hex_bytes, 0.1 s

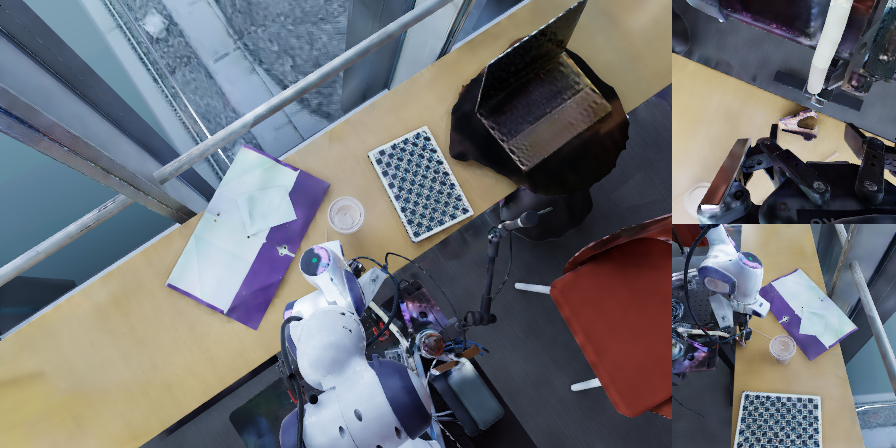R 59 1370 26, 25 95 -18, -55 -1 -83, 78. Camera 1430, 1 99 15, 100 -1 0

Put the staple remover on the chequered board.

8018028278008008001B0
